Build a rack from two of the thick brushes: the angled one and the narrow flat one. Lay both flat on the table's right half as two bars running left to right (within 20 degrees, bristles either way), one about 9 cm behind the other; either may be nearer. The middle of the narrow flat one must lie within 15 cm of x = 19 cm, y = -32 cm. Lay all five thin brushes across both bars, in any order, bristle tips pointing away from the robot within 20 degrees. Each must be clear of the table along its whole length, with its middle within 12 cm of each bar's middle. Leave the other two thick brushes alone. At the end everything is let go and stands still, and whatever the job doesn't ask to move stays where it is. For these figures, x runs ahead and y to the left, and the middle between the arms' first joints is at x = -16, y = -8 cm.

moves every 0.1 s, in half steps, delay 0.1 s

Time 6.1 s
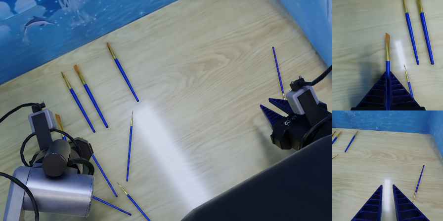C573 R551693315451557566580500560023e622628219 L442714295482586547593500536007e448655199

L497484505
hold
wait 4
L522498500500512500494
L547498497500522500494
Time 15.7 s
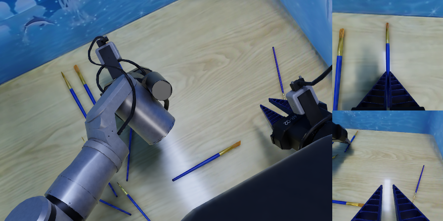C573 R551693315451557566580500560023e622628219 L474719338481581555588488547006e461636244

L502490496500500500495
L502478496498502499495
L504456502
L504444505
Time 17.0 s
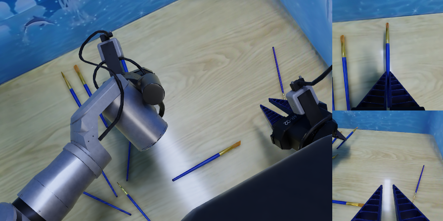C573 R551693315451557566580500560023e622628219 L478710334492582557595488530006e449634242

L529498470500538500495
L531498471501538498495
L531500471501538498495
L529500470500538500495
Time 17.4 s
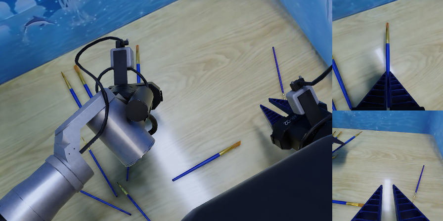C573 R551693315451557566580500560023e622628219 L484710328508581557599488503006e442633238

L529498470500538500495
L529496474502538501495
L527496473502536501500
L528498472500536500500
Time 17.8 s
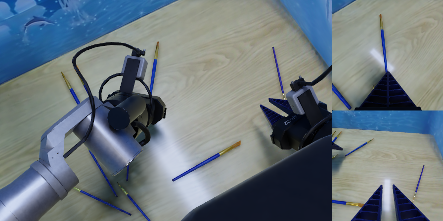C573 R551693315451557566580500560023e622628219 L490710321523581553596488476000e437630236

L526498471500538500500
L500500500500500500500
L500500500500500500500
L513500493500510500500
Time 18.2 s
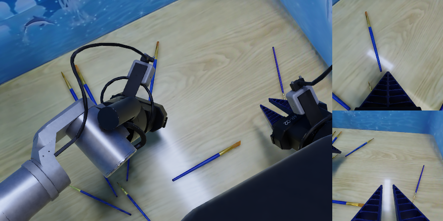C573 R551693315451557566580500560023e622628219 L493709318531582549592488462000e434627237

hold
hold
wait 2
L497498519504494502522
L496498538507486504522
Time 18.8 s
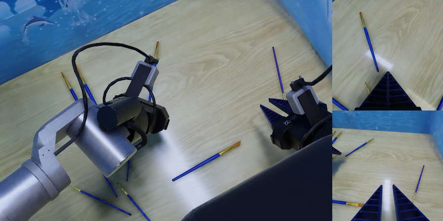C573 R551693315451557566580500560023e622628219 L493709318531581549591489460003e435627237

L497496555509480505515
L496500556509478505500
L497500537505486503500
L496506529503488504500
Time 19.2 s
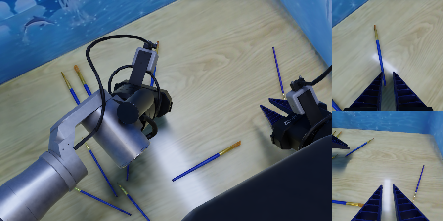C573 R551693315451557566580500560023e622628219 L493709328522579557596494472021e441629240

L493508535504486505500
L499506533505486503500
L494504524504490502500
L498508517503492504500
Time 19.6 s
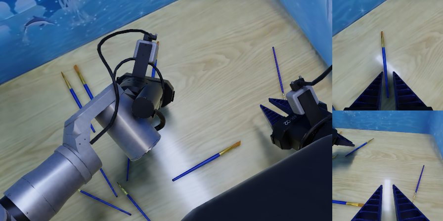C573 R551693315451557566580500560023e622628219 L492710334515578561598497480021e446631242

L498508517503494504500
L501508512502496501500
L496506512502494501500
L499506511502494501500
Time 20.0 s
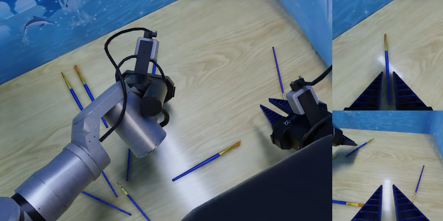C573 R551693315451557566580500560023e622628219 L491712337510577563599500484021e450632243

L502508510
L499508511502496501500
L501504507
hold
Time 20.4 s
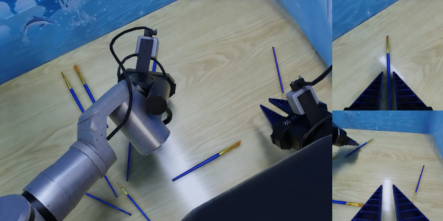C573 R551693315451557566580500560023e622628219 L491713339508576564599501487021e453633244

hold
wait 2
L500510500
L500520500
L499526497
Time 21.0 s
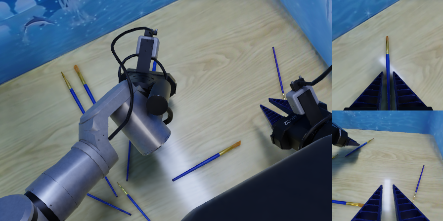C573 R551693315451557566580500560023e622628219 L491714340508576564599500487021e454633244

L499524497
L498520499
L498514499
L499510497
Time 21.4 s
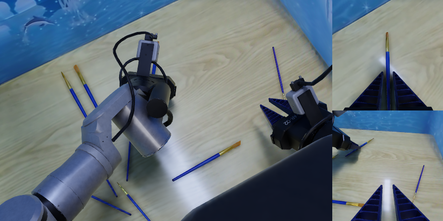C573 R551693315451557566580500560023e622628219 L491718340508576564599500487021e456635244

L501506498
L501504498500500500479
L500502500500500500479e498490508
L500502500500500500491e498490508
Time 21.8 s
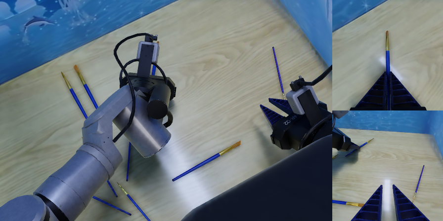C573 R551693315451557566580500560023e622628219 L491719339508576564599500488008e456635244

L496502500499500502494
L495490497499500502494
L496476498499500502494
L504456502
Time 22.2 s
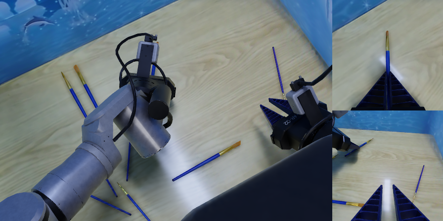C573 R551693315451557566580500560023e622628219 L490718339507577564599501488007e455634245

L507444504
L505462503
L506486501
L503498499
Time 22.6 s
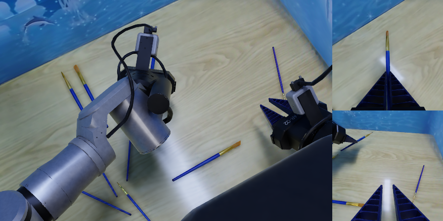C573 R551693315451557566580500560023e622628219 L491710339507576564599501487007e451631245

L503500499
hold
L512498486499512497494
L519498472499524497494
L520498461500530500494
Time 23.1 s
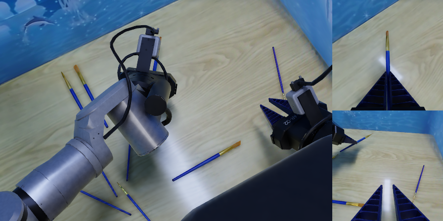C573 R551693315451557566580500560023e622628219 L492710338512576563598500482007e449630245

L528498454500534500494
L529498452500536500494
L526496453500536500494
L526496453500536500494
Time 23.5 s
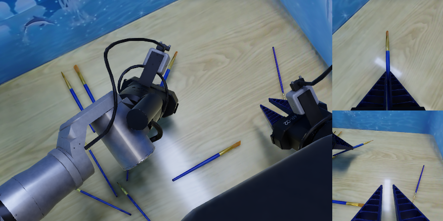C573 R551693315451557566580500560023e622628219 L497710328527576559591500458007e441627242

L526498453500536500494
L526498453500536500494
L524498454500536500494
L524498454500536500494
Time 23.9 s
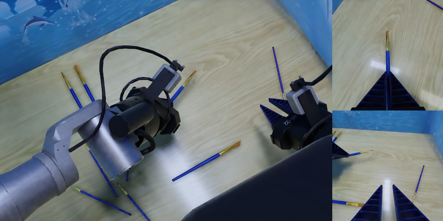C573 R551693315451557566580500560023e622628219 L503709319542576550577500436007e436622242

L522500453500536500494e490476506
L521506455499534502494e497484505
L520512456500532500494
L514526469500524500494
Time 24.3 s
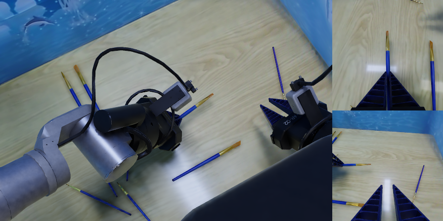C573 R551693315451557566580500560023e622628219 L508709309553576537557500418007e435618243

L508538480499516502494
L504538488499506502494
L499534497
L497524501
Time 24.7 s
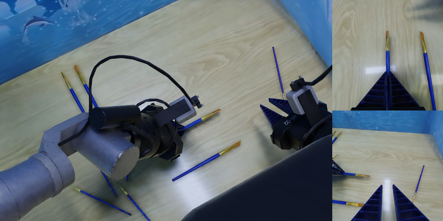C573 R551693315451557566580500560023e622628219 L510716305556576532548501412007e437621243

L498516499
L499508502
L500506500
L499502502498500499516
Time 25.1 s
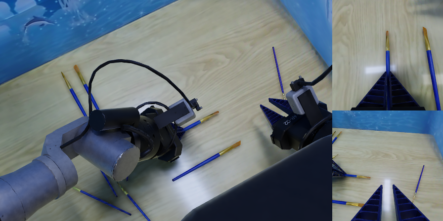C573 R551693315451557566580500560023e622628219 L510718305556577532548501412007e438623243

L501502503498500499516
L499492502500498500512
L501480498
L500456500
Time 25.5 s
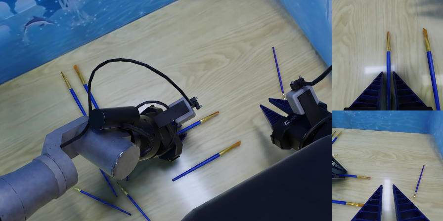C573 R551693315451557566580500560023e622628219 L510717305556576532549500413021e438622243

L500440500e475466501
L500460500e484482496
L503486499
hold
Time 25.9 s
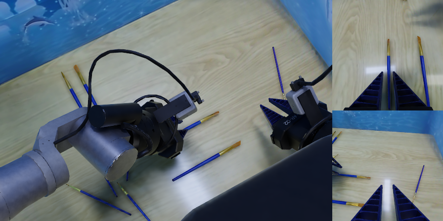C573 R551693315451557566580500560023e622628219 L510709305556576532549500413021e434617243

hold
hold
L484500496499488502500
L470498493495476504500
L463498488495472506500
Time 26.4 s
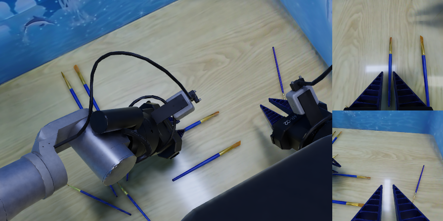C573 R551693315451557566580500560023e622628219 L507709305553577535555500416021e433617242

L462498487495468506500
L461498484495466506500
L462496487495466506500
L462496487493466505500
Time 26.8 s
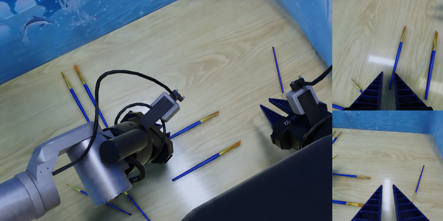C573 R551693315451557566580500560023e622628219 L498709303539582543573501432021e428619236

L460496486491464504500
L459498488491464504500
L461500489494466504500
L463504490494466504500e501524480
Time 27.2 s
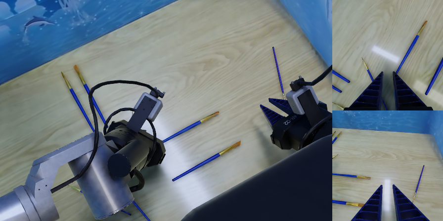C573 R551693315451557566580500560023e622628219 L489709301524585546589500454021e426622232

L468506488492466503500
L485504494495478502500
L488506496496484500500
L487508495496480500500
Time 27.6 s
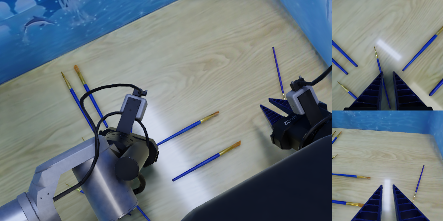C573 R551693315451557566580500560023e622628219 L483710299513588546596500473021e427626229

L482510495495480502500
L490506497496486500500
L489506499497488501500
L492508498496488500500
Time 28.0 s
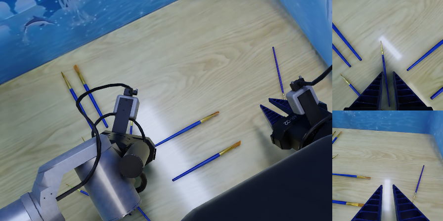C573 R551693315451557566580500560023e622628219 L480711298507589545599500485021e428627229

L492508498496488500500
L489508499497486501500
L492508498497490501500
L496504498
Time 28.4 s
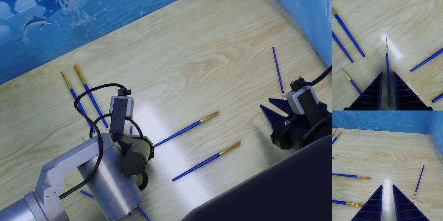C573 R551693315451557566580500560023e622628219 L478713298503590543600500494021e429628229

hold
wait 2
L502514501
L502526501
L501528498
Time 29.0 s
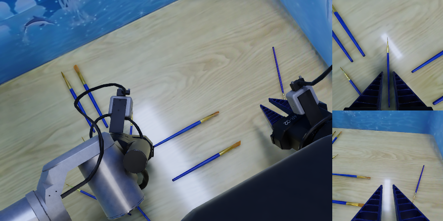C573 R551693315451557566580500560023e622628219 L478714298502590543600500495021e430629229

L499524497
L500518500
L500514500
L500510500
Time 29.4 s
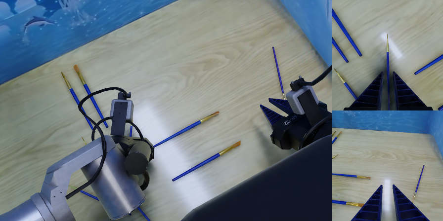C573 R551693315451557566580500560023e622628219 L478718298502591542600500495021e431631229

L501508498
L500504500500500500479
L501504498500500500479
L499504497500500500491
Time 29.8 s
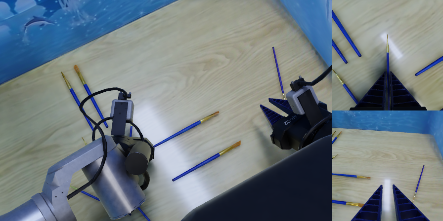C573 R551693315451557566580500560023e622628219 L478719298502590543600500495007e431632229

L501504498
L502490496
L500478496
L500458500
